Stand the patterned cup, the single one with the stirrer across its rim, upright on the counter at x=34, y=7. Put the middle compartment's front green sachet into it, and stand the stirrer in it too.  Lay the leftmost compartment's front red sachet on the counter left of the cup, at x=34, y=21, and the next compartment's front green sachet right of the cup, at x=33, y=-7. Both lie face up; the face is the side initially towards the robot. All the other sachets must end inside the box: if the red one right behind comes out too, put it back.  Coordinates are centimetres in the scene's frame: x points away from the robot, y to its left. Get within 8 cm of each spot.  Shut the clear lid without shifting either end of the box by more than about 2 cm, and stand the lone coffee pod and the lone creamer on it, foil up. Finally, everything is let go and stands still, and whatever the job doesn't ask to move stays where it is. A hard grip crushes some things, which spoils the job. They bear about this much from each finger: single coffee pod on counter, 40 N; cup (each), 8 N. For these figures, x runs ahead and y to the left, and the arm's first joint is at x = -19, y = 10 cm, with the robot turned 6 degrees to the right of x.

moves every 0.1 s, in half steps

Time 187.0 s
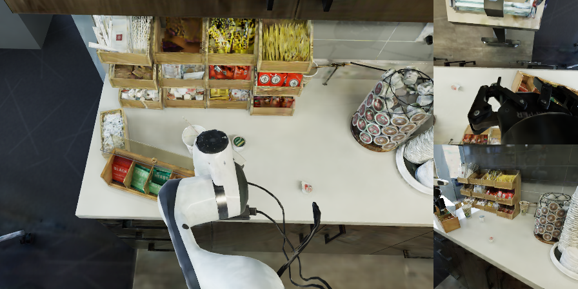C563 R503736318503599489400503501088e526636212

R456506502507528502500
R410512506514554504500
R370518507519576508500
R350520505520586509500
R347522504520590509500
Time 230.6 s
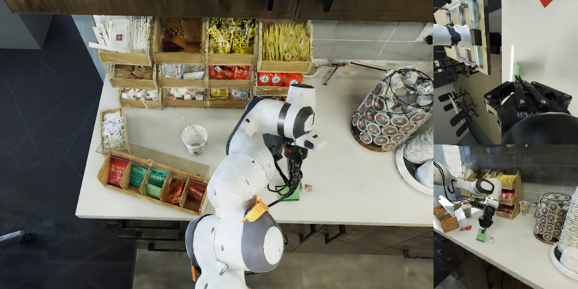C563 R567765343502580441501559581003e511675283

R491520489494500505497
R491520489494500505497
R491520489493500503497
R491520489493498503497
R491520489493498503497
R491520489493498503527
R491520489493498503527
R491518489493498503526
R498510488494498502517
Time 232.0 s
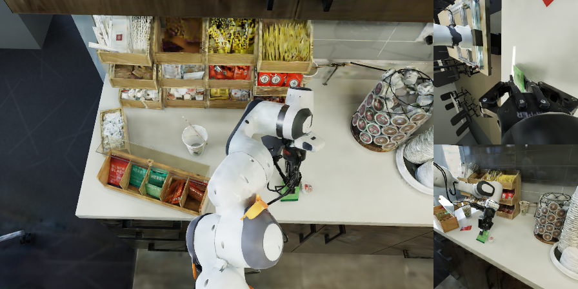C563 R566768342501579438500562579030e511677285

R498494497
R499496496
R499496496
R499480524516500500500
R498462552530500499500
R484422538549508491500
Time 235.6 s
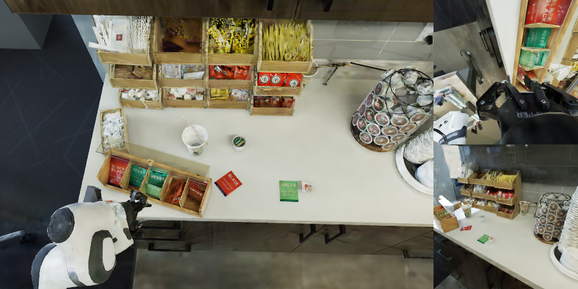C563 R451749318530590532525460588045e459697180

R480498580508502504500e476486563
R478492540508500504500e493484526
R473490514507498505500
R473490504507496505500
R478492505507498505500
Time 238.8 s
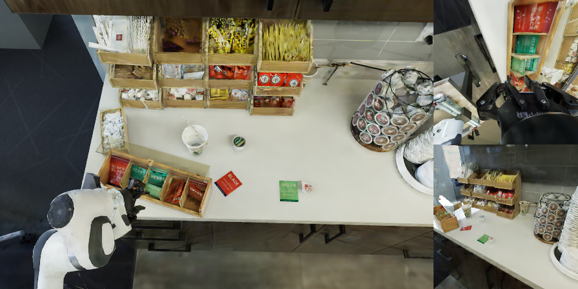C563 R448749328529589535526457587045e455696188

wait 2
R507510525
R516522552
R518524557
R513542558
R505554555
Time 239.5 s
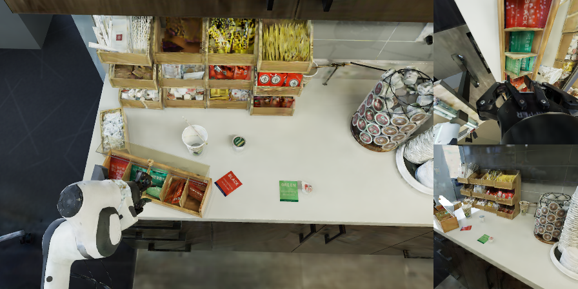C563 R453752335531588535528456585045e453697194

R499564544497496502500
R496568537497494502500
R494560528497494502500
R492550522498494501500
R491532515
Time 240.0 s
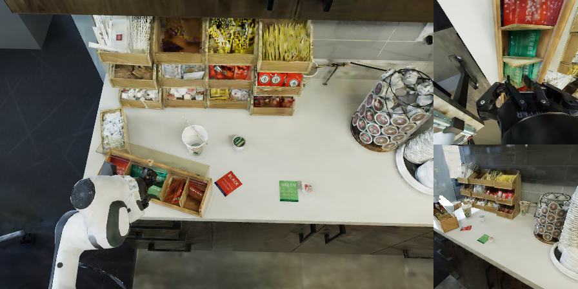C563 R454762341531589534528457586045e451699199

R489520509e499496508
R485512494e502492496
R482510481498496504500
R480510472498496504492
R481510467498496504492
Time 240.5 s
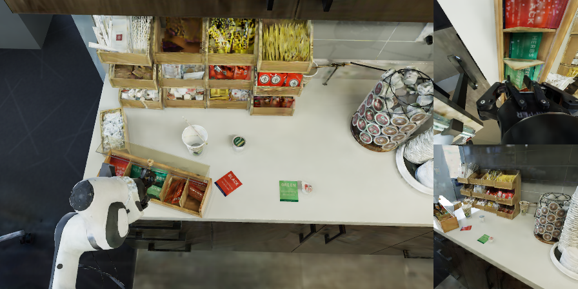C563 R453762341531588535527456586040e451699199

R484510464498498504494
R489510470
R493510472498500504485
R494508474497500502485
R495508471497500502485
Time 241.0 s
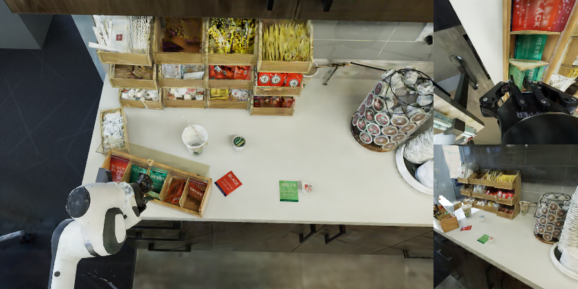C563 R451763337530588535526457586025e452699196

R493508469497500502494
R496508473497500502478
R497506477497500502478
R499506483497500502480
R500506484497500502490
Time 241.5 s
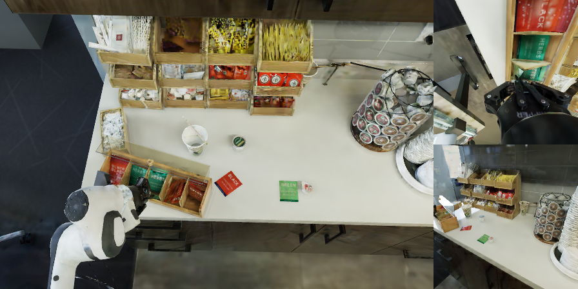C563 R450763335530589536526457586002e452699194

R502506486
R500506487
R498504488
R500504490
R499504493
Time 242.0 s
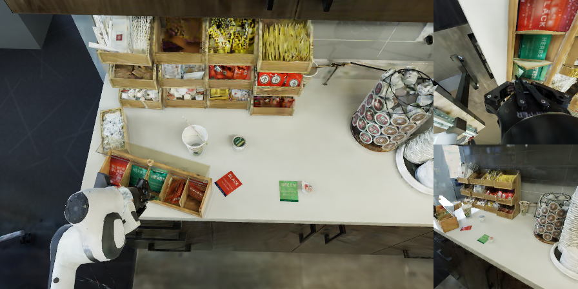C563 R451764334530589535526457586002e453699193

R499504496
R499504496
R499504496
R498504497
R498504497
R499504498
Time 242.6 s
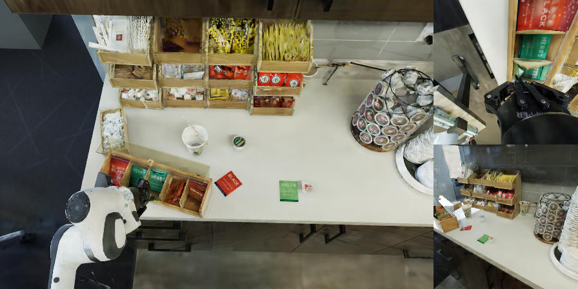C563 R451764334529589535527458587002e453698193

R499504498
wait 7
R495480491
R492458481
R489436470
R489414468
R487384449502492496497
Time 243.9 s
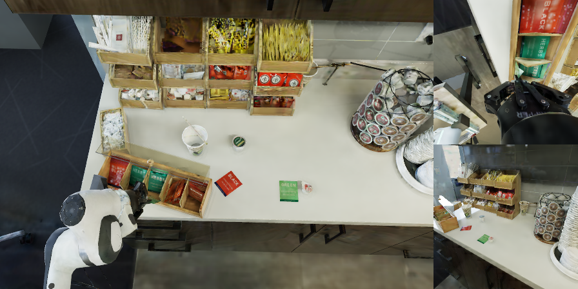C563 R449759330528590534526459587003e455696189

R485364433501484494497
R487350426499470493497e557436424
R492344429498458491497e564428426
R509346457496442488497
R523350484492428486497
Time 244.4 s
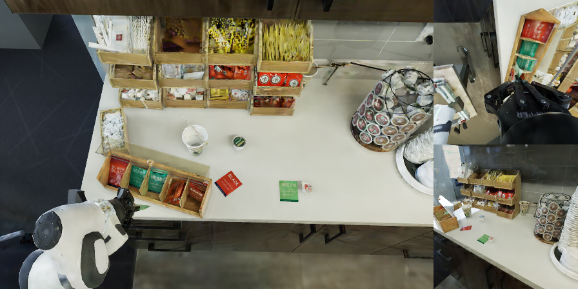C563 R446735317524589538502460592003e463688178

R536352513490420485497
R541352529490414485497
R500500500500500500497
R500500500500500500497
R499502498503506500497
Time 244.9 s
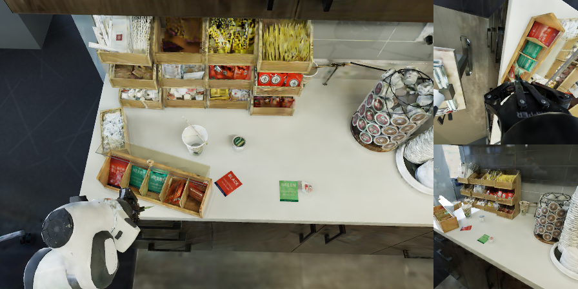C563 R450734316522591535487467594003e467682177

R497490502
R493478508506502501497
R492470509508502501497
R492470509508502501497
R492470509508502501497
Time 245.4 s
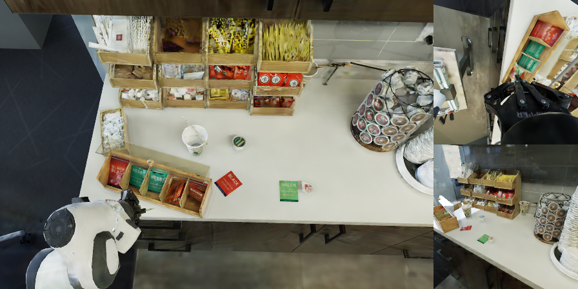C563 R450735315522591534488467594003e467682177

R492472509507502499497
R497480505
R501488504
R507496502
R507498502
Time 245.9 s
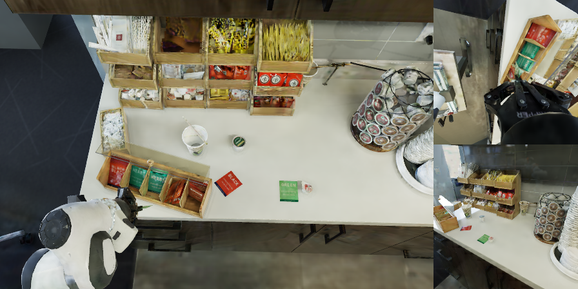C563 R448733316521591537489465593003e467682177

R507498502
R506500501
R506500501
hold
hold
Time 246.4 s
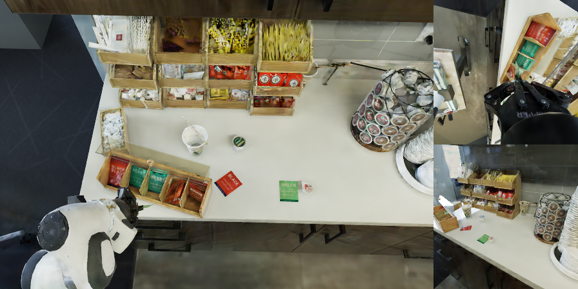C563 R449732316523590538488464593003e467683176

hold
hold
hold
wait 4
R536500494496474498497
R575500488492448493497
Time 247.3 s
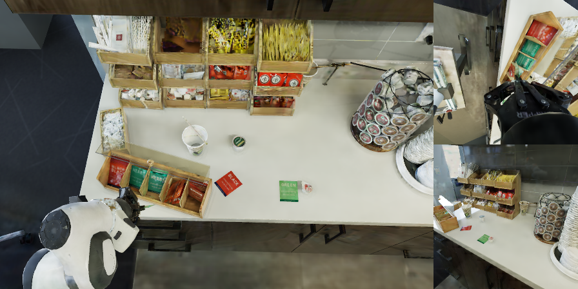C563 R452732317523590537484466593003e467682176

R612500483491428492497
R627506476489418493497
R609488477488412494497e583434457
R589466483487410493497e576434473
R556420499488408494497
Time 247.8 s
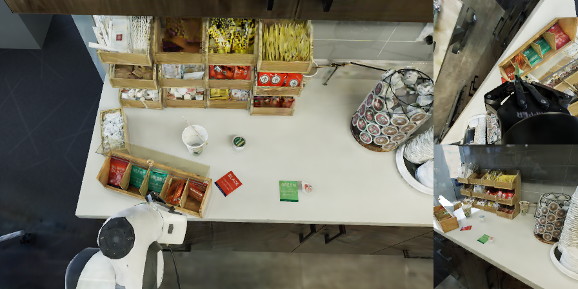C563 R473726314512591539439476576003e477675169

R531382513489406493497
R517366525487408493497e539418546
R507364535484408492497e532412569
R507386566485412491497
R511406594487414490497
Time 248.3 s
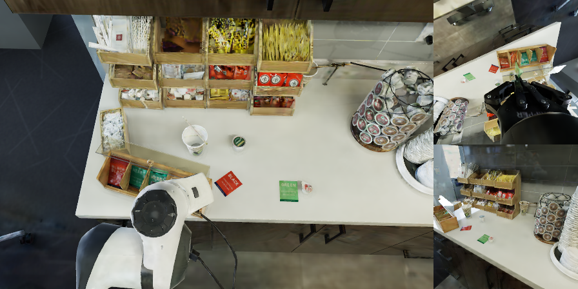C563 R479702318499593537407485534003e483664176

R513444628487418490497
R511472652484418492497e565378687
R509490672485420494497e583384710
R506500687486420496497
R500500692488420497497
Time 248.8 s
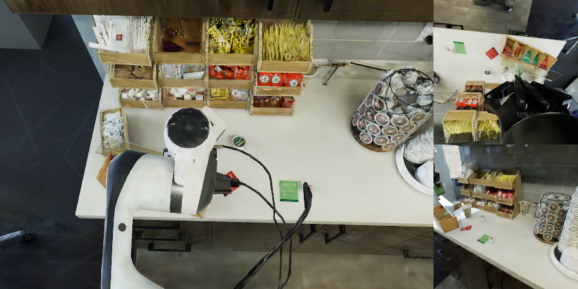C563 R487699343495597526401497490003e493646205

R491498691489422499497
R479488647495440507497e669458683
R467494613496452514497e707478660
R467490593501460517497
R463516601500454513497
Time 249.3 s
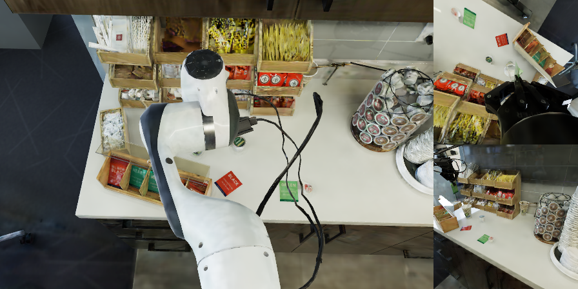C563 R493700363496598518407503462003e517639233

R449562600498454514497e703568673
R442606595495456517497e661588673
R437648581489460519497
R436662574491462517497
R438612554496472514497
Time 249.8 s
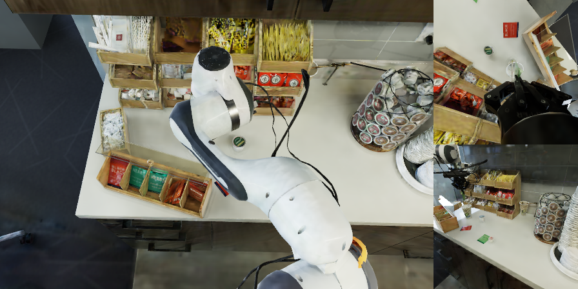C563 R493722379491599512419499441003e545650259

R441558535500480510497
R451506522505486506497
R458480515508490504497
R463474512508492501497
R465480507508492501497
